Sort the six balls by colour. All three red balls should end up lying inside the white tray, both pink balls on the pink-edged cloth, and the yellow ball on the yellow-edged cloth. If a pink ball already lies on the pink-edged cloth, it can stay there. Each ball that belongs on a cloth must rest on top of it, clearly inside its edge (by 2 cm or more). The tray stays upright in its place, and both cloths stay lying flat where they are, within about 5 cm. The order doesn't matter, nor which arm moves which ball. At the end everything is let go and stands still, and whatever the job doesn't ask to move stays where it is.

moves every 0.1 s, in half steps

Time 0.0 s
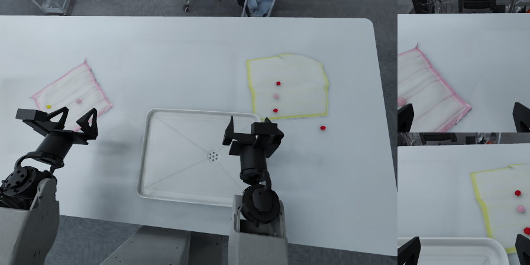C579 R528609278506537593600502493089e512595121 L406607286507537593600502492089e399594127

R520504500486492498460
R540506498472486494460 L504496502
R562500503469482491460 L504494502
R562492508472480490470 L502496501
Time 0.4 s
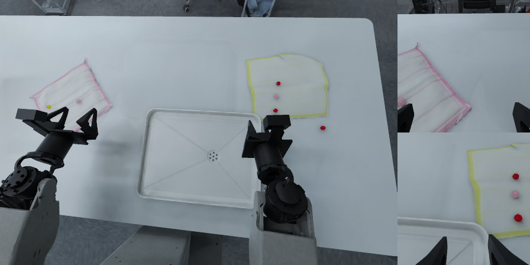C579 R535612277498555584600500502033e523596124 L406607286507537593600502492089e399594127

R555498505470480489486
R557500504468480488500
R561502505470478489500
R568504504468478488500e774392549
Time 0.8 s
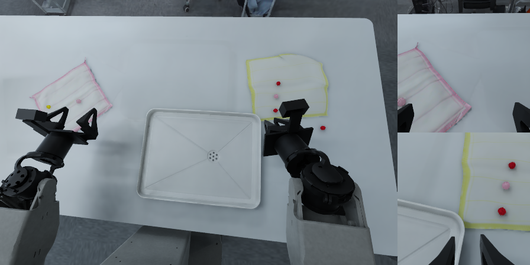C579 R544613277491569572599498515023e545594132 L406607286507537593600502492089e399594127

R574508500464474486500e810346561
R589514496455468482500e835300583
R608520493446462478500e849258607
R633522491439458475500e853218631
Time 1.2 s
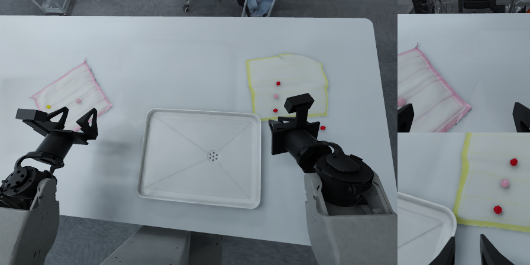C579 R546613278487573567598498522023e563587134 L406607286507537593600502492089e399594127

R655522490432452470500e851182656
R649518490438456472500e818190650
R645514488442464472500e789200642
R642510486449470473500e760210633
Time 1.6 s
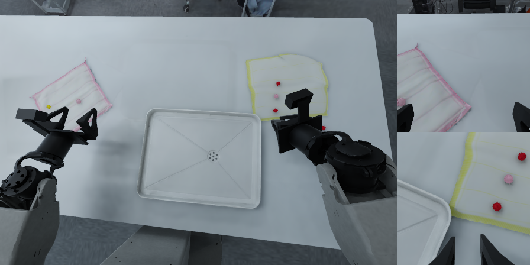C579 R549616278482580557594498533023e583575142 L406607286507537593600502492089e399594127

R664510485443464470500e747190649
R657506487449470471500e719206639
R651502486455474473500e690222628
R644496487461480474500e666242615
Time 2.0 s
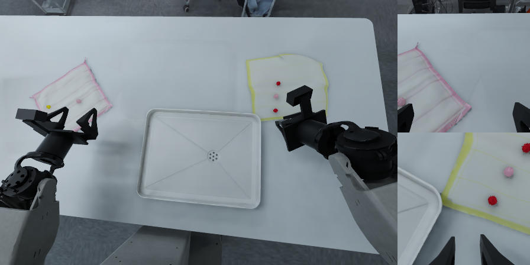C579 R553618278480586547591498542023e597561150 L406607286507537593600502492089e399594127

R661496486456474472500e645248617
R653494487461478474500e621274602
R643488489469484477500e598302585
R657486491466478474500e579326579
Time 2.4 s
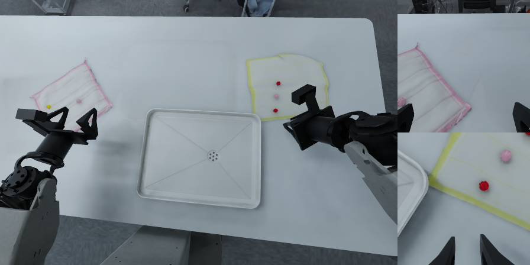C579 R560620277480592535586499551023e608546159 L406607286507537593600502492089e399594127

R665490492464472473500e560356572
R643488498473478477500e543388556
R646488501473472477500e529416552
R644496501471466476500e520440548
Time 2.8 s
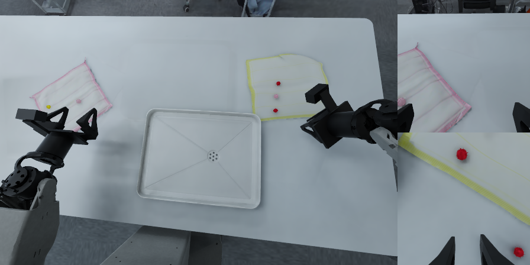C579 R573621276484596521579500561023e614534167 L406607286507537593600502492089e399594127

R639502503473466477500e511462544
R621500503476470481500e507476538
R603508504481476483500e503488532
R583514506488484488500e500496524
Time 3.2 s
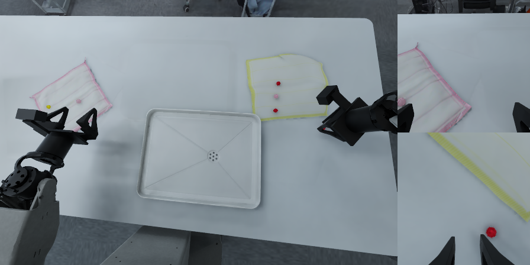C579 R587624275489599508570502572023e614532171 L406607286507537593600502492089e399594127

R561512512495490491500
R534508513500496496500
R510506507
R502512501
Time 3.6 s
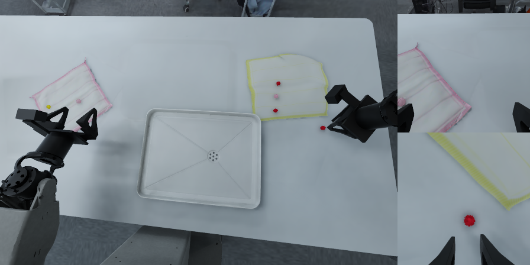C579 R594626277491599507568501573023e614532173 L406607286507537593600502492089e399594127

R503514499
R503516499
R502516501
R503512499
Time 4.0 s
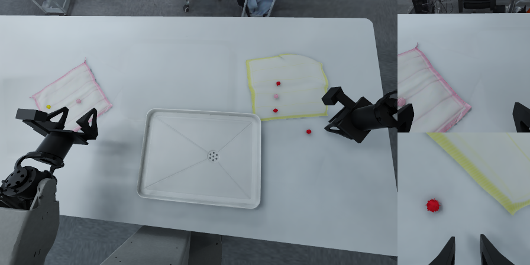C579 R593629277491599507568501573023e613534174 L406607286507537593600502492089e399594127

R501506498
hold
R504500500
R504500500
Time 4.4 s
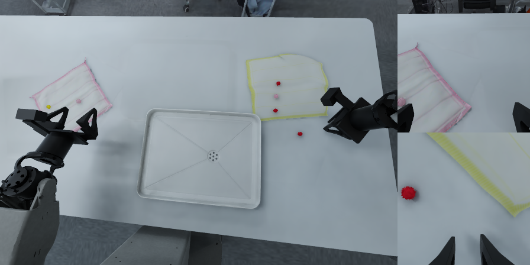C579 R593630277491599506568501573023e613535174 L406607286507537593600502492089e399594127

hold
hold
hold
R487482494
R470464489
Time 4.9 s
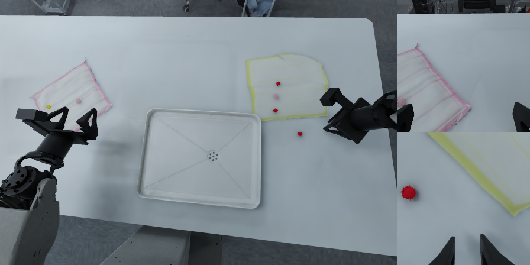C579 R592628276492599507568501574023e613534173 L406607286507537593600502492089e399594127

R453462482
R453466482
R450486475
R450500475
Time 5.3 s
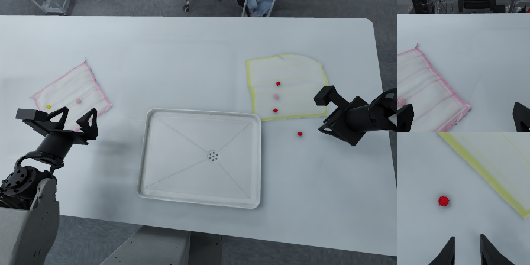C579 R583622274492599508568500574023e615530172 L406607286507537593600502492089e399594127

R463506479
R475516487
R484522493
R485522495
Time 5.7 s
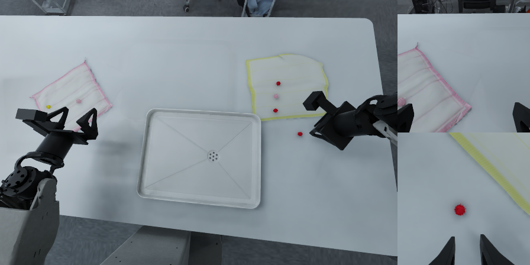C579 R579624272492599508567500574023e614531171 L406607286507537593600502492089e399594127

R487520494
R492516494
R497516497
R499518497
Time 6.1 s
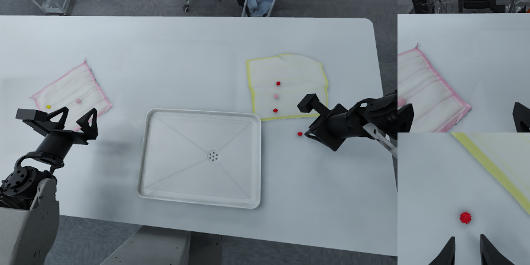C579 R577627272491599507567500574023e614534172 L406607286507537593600502492089e399594127

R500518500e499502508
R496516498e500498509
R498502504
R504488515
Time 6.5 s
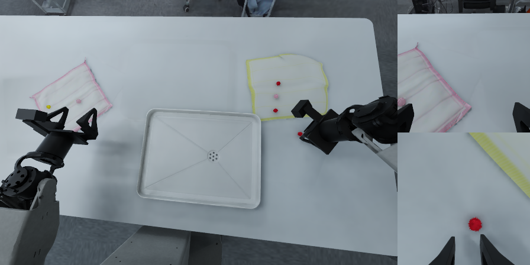C579 R576631270491599506567502574023e613535173 L406607286507537593600502492089e399594127

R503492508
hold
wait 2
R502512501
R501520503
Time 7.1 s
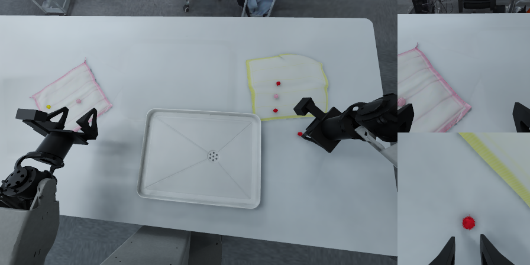C579 R577631271492599506568501574023e613534173 L406607286507537593600502492089e399594127

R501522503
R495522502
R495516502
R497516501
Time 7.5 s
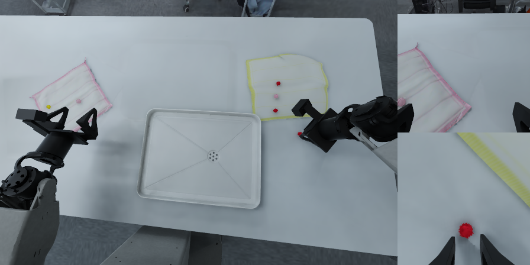C579 R577634271492599506568501573023e612537173 L406607286507537593600502492089e399594127

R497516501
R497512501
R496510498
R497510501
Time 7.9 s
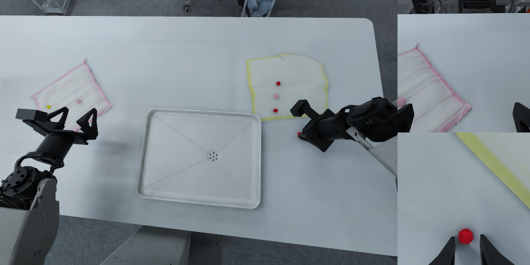C579 R577636271491599506568501573023e612538174 L406607286507537593600502492089e399594127

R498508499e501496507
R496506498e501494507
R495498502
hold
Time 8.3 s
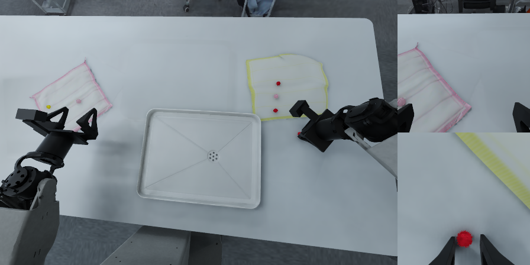C579 R577637272492599506568501574023e612537175 L406607286507537593600502492089e399594127

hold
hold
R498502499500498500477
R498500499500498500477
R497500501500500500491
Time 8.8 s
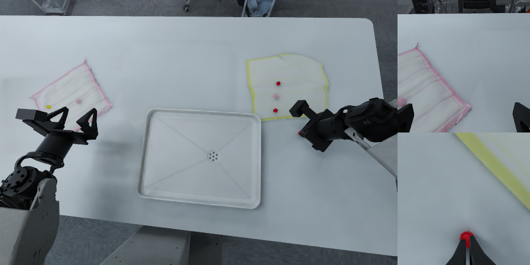C579 R577637272492599507568501574004e612537175 L406607286507537593600502492089e399594127

hold
hold
hold
R500484500
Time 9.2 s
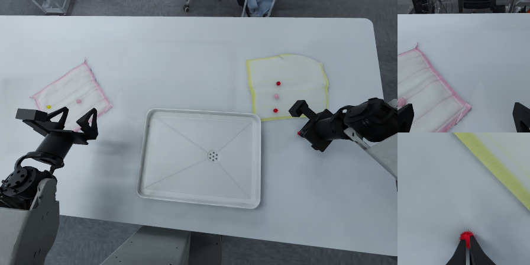C579 R577637272492599507567501574004e612537175 L406607286507537593600502492089e399594127

R498470499
R484450497
R474432499
R479452502
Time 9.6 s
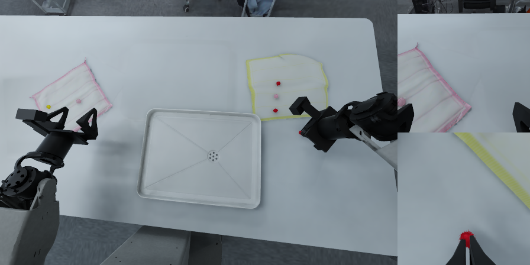C579 R573628271492599507567500574004e613534174 L406607286507537593600502492089e399594127

R493482501
R503500497
R503502497
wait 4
R475492498501500503498
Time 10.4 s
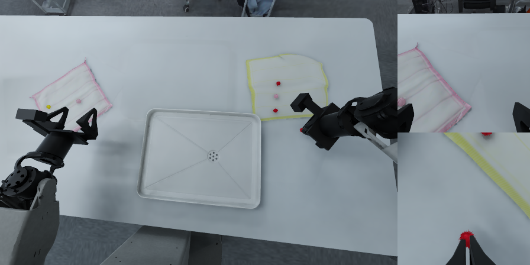C579 R573626272492599507567500574004e614533174 L406607286507537593600502492089e399594127

R448482494505500504498
R428482494506498505498
R424486493506498507498
R424494493506498507498
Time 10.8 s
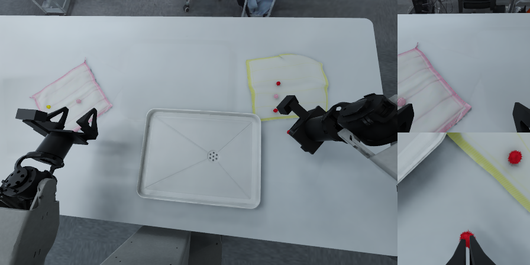C579 R560625269488599509568501573004e614533174 L406607286507537593600502492089e399594127

R427488496506498507498
R431478513509498504498
R433476518511500505498
R424482514510500507498
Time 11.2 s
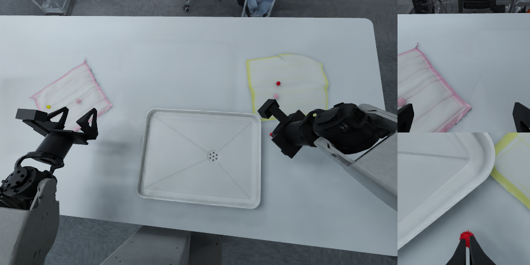C579 R547624269485598513568501573004e613532178 L406607286507537593600502492089e399594127

R417486505508498508498
R420492502508498506498
R424496499508498508498
R426498504508498508498
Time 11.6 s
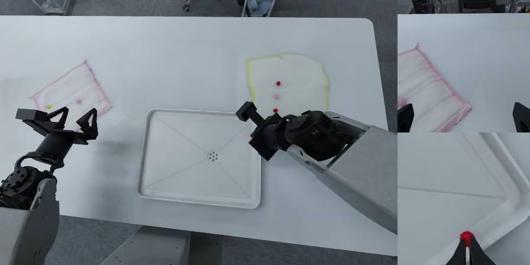C579 R534624268481597516568501573004e612535182 L406607286507537593600502492089e399594127

R435508499506498505498
R449510492502498505498
R461516489e494508519
R473520497e495502522
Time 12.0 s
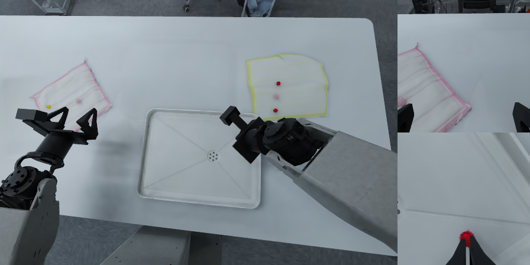C579 R524628265478596516567503574004e609540185 L406607286507537593600502492089e399594127

R477514507
R481502522508500501498
R482504512505500502498
R492510503
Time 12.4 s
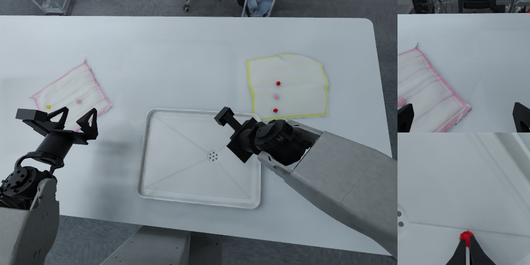C579 R521628267477596519567501574004e608541187 L406607286507537593600502492089e399594127

R498512504e501490518
R497516501e500488520
R499510508
R501494527507500499498
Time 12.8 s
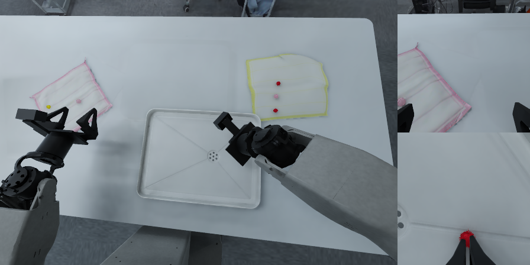C579 R520633265477596518567502574004e608541189 L406607286507537593600502492089e399594127

R501498513
R498498505
R498498504
R498498504
hold
R499500502502500501532
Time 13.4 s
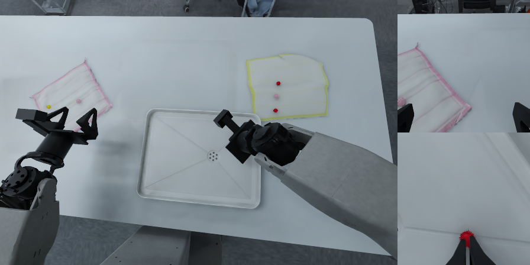C579 R520632267478596519567501574008e608541189 L406607286507537593600502492089e399594127

R499500502500500500532
R502500501500500500523
R500500500
hold
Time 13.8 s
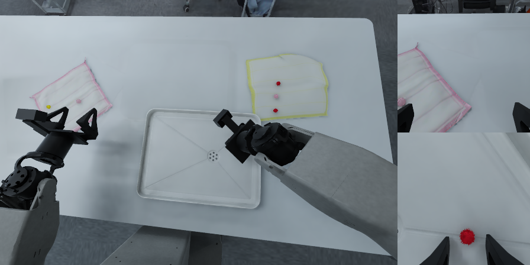C579 R520632267477595519567501574034e608541190 L406607286507537593600502492089e399594127

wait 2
R502484501
R504470502
R513448510
R526432520
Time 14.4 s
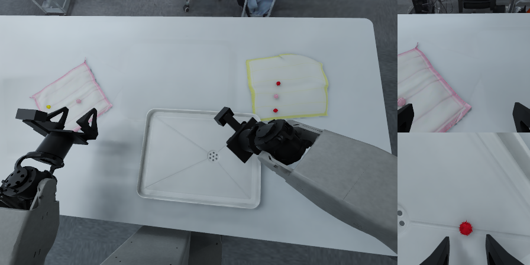C579 R521626267477596519567501574034e609538189 L406607286507537593600502492089e399594127

R522452519
R509482509e506480505
Re501490507
R493500497
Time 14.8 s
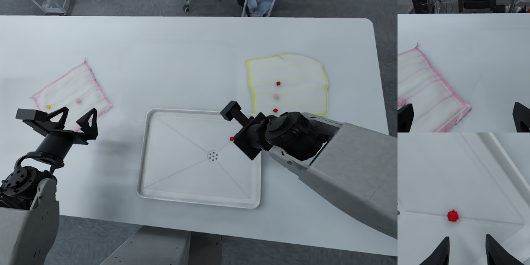C579 R524623269478596519567501574034e611534189 L406607286507537593600502492089e399594127

R498492505
R497496503
hold
hold
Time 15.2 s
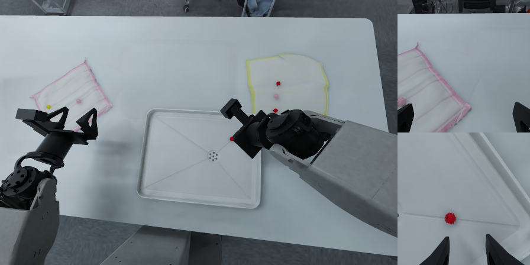C579 R524622270478596520567500574034e611534189 L406607286507537593600502492089e399594127

hold
hold
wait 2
R522498514497500497490
R546498529494500493490
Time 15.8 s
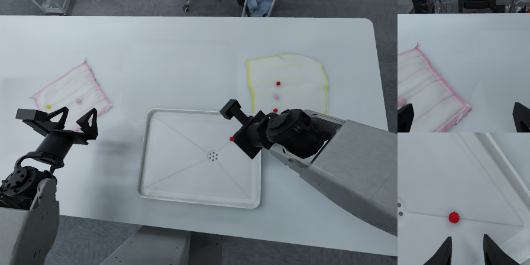C579 R525622269478596517567502575026e611533190 L406607286507537593600502492089e399594127

R569498546496502489495
R573498552496502489500
R568496548493502490500
R570494549496502489500
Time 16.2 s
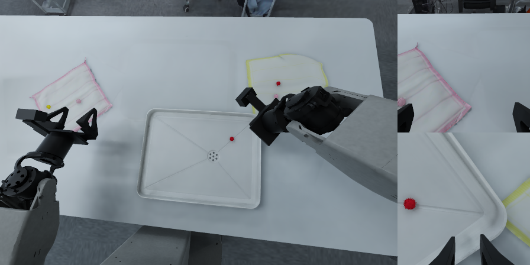C579 R535623276483598513567502574023e611530193 L406607286507537593600502492089e399594127

R573488557496502489500
R577488563496502489500
R570490559496500489500
R564494557498502490500
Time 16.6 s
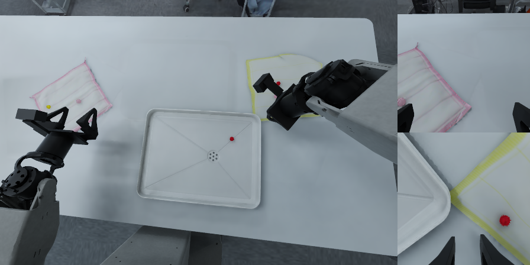C579 R550623286489599508567502574023e611525199 L406607286507537593600502492089e399594127

R544496539499502493500
R531510525
R524520515
R520522513
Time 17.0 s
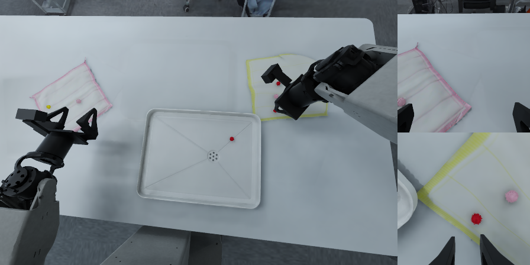C579 R555624291491599508567500574023e610525202 L406607286507537593600502492089e399594127

R518516513499500497500
R514512508e496518500
R507514503e495522498
R504524495
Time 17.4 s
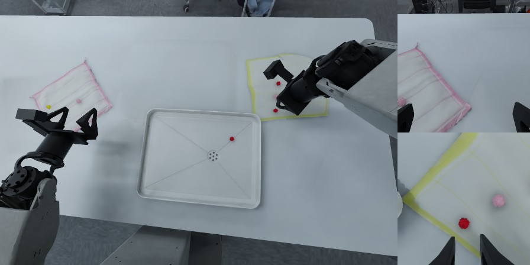C579 R557624294491599509567499574023e609526202 L406607286507537593600502492089e399594127

R505530489
R502524495
R504514502
R504508500
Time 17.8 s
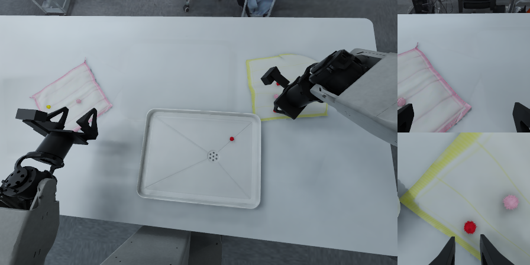C579 R557629292491599507567501574023e609528203 L406607286507537593600502492089e399594127

R504504500
R504504500
R504504500
R504504500
R504502500
hold
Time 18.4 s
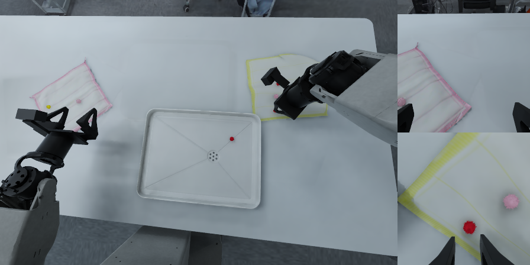C579 R557629292492599507567501574023e608529203 L406607286507537593600502492089e399594127

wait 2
R503512499
R505520498
R503524497
R501520498
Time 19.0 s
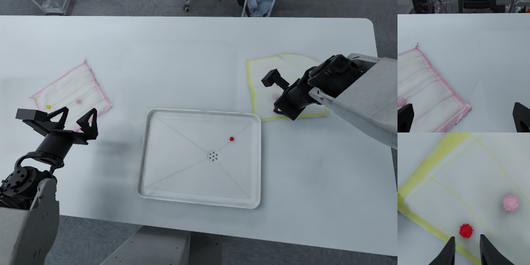C579 R558632292492599507568500574023e608530203 L406607286507537593600502492089e399594127

R501514498
R498514499
R498514499
R498512499
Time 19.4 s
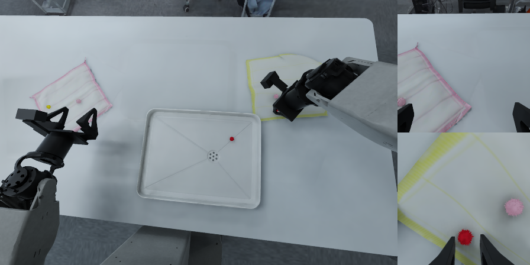C579 R558635293492599507567500574023e607531204 L406607286507537593600502492089e399594127

R496510498
R498508499
R498506499
hold
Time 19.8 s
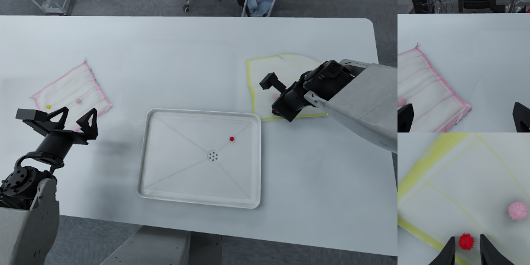C579 R558636293492599507567500574023e607531204 L406607286507537593600502492089e399594127

hold
hold
hold
R498500499498500499477
R500500500498500499477
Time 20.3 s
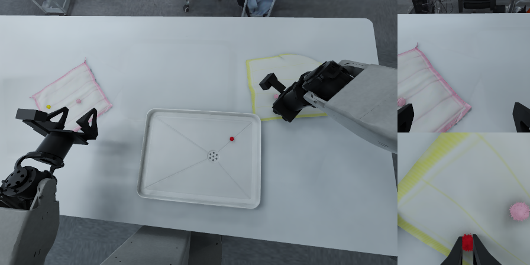C579 R558636292492599507567500574010e607531204 L406607286507537593600502492089e399594127

R499498502500500500491
hold
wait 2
R498484499
R496470498
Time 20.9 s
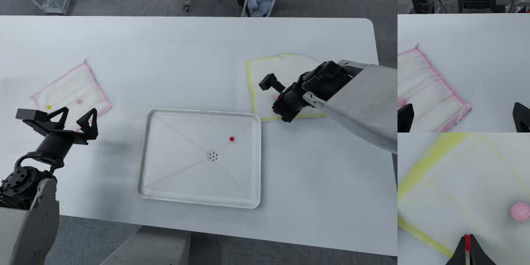C579 R557636292492600506567500574004e607531204 L406607286507537593600502492089e399594127

R487450490
R481432483
R485452489
R496480498
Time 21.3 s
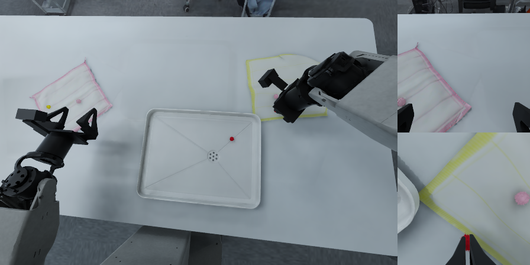C579 R554626290492599507567500574004e609528201 L406607286507537593600502492089e399594127

R505498502
hold
hold
R482492481501500503497
R462484463504500506497
